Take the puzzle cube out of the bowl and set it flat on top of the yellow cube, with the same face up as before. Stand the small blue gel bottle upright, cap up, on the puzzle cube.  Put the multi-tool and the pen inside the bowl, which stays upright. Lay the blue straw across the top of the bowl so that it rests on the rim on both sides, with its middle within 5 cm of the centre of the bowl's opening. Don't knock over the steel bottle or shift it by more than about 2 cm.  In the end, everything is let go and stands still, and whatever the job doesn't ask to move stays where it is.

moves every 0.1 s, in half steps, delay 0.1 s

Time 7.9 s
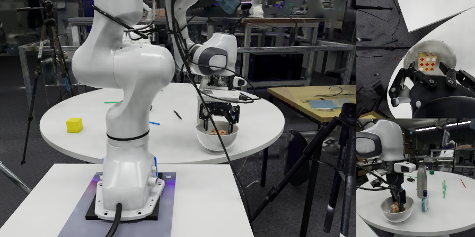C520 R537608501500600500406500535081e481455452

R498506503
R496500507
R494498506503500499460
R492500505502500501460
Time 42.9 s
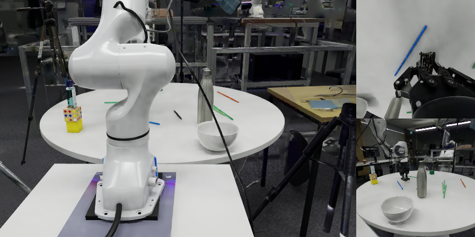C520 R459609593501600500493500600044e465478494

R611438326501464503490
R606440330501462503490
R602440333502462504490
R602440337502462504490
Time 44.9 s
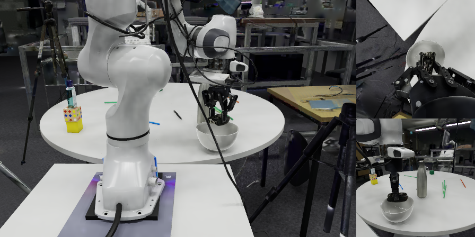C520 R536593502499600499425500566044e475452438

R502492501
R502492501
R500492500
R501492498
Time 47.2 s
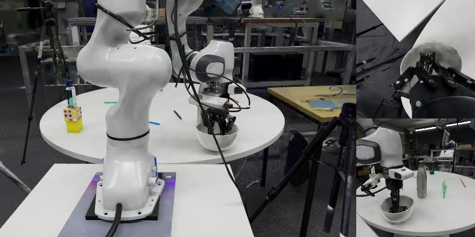C520 R536612501500600500424500565046e484457456

R501508506500502500508
R498484496
R497458493
R486408496497498501500
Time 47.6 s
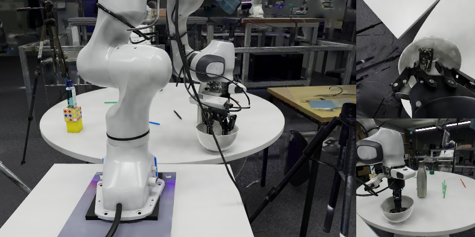C520 R537612504500600501424500565058e484457456

R473366494499496502500
R437348512499488502500
R408346528501480503500
R383374555499474502500
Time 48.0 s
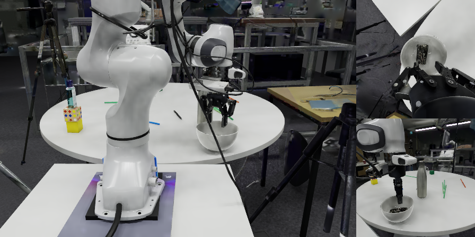C520 R535597507501600501421500561058e478453444

R373402575497468501500
R379434593496464499500
R394454608494462498500
R411470621493462500500
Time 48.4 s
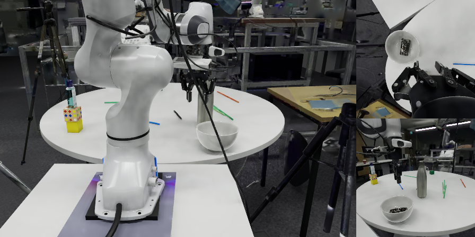C520 R517582522501600503410499545058e470452434

R421482632492462502500
R434498641492458502505
R443508649489456502505
R454520654489456502500
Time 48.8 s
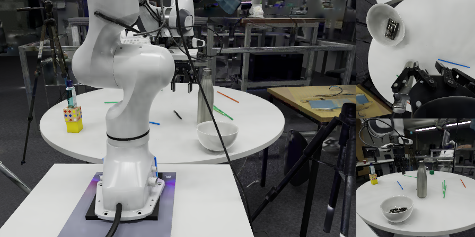C520 R504578543501600505403500524061e470453444

R463526660490456501500
R473538662490456501500
R481544664490456501500
R495558661490460501500
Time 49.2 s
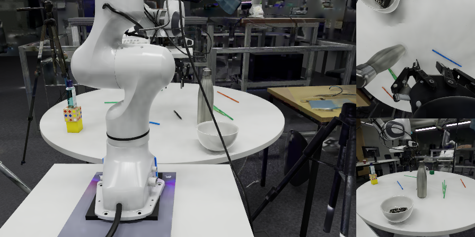C520 R496581567500600504400500501063e472458463

R505570661490462501500
R520590642490466501500
R532606623491470499500
R534604584491480499500
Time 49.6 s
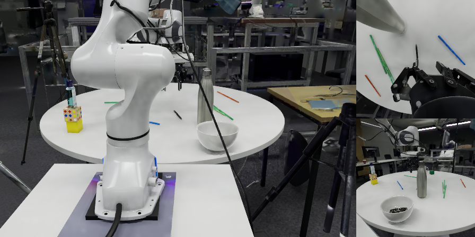C520 R495591590500600503402500481063e475470484

R534594551493486500500
R527558525494492498500
R522524514
R516500508
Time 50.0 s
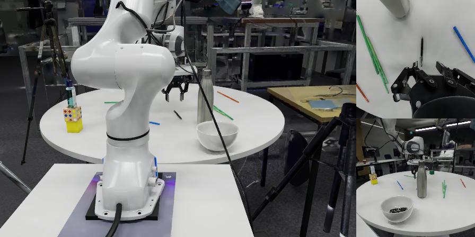C520 R497605598499600501403499474063e478481496

R513490502
R512490496
R512492493
R513494492
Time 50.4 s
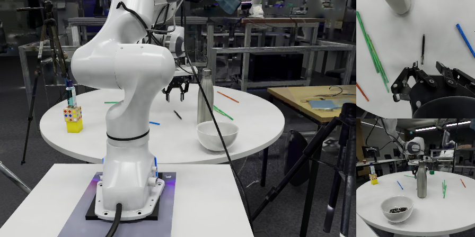C520 R498605600499600502404500474063e478482496

R509494489
R505496492
R502496494
R498496496
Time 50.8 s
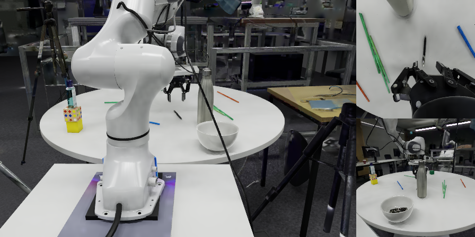C520 R499605599500600500404500473063e479482496

R498496496
R499496497
hold
hold
hold
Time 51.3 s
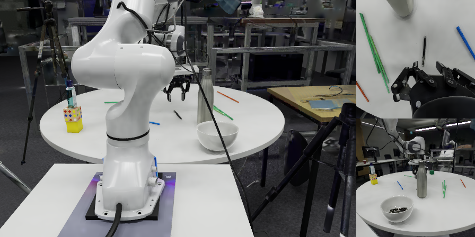C520 R499605599500600500404500473063e479482496

hold
hold
hold
R500524500
R499548502
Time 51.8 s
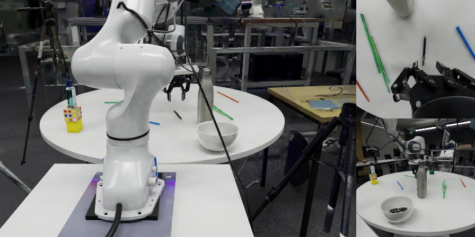C520 R499604599500600500404500473063e479482496

R501574503
R500596507
R501592513
R502582518
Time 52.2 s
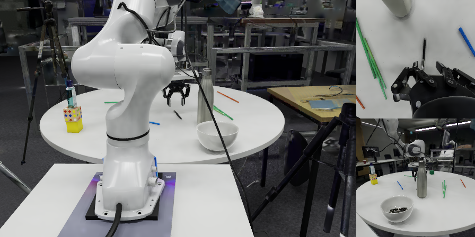C520 R499612597500600497404499473063e479485498

R502554523506500499500
R502530525507500500500
R503516528507500500460
R502510525507500500460
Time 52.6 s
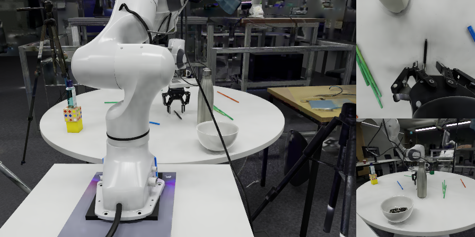C520 R499619596500600497404499473061e480489501

R504512524507500500460
R502514523507500500460
R502514518506500499460
R501512513503500499468
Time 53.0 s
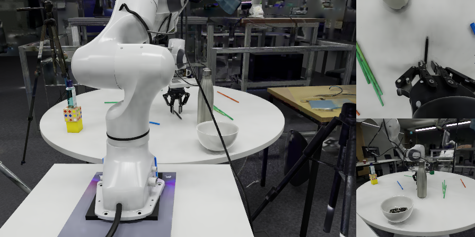C520 R499619598500600499404500473028e480489501

R500506507502500501476
R499502504500500500485
R499500502500500500489
R498500499500500500489
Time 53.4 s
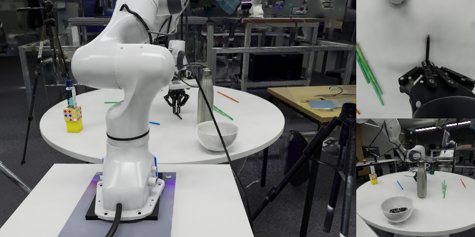C520 R499620599500600500404500473011e480491502

R499500497500500500489
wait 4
R494480494
R488458490
R459440457
R429426423
R415418378
